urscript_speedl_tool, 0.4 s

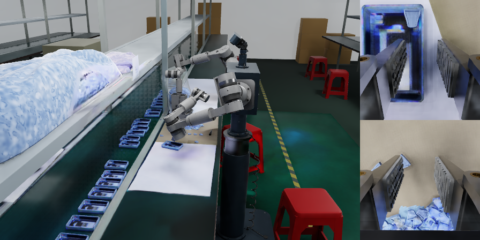R -4 762 2012, 0 100 1, -90 0 44, 30. L -27 782 1835, -34 92 16, 44 0 90, 29. Camera 831, 0 34 94, 100 0 0

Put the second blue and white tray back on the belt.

speedl(in_tool([0.000, 0.000, 0.000, 0.00, 0.00, 0.00]), a=5) # right
rq_move(154) # right
speedl(in_tool([-0.015, -0.010, 0.036, 0.01, 0.00, 0.00]), a=5) # left
rq_move(194) # left
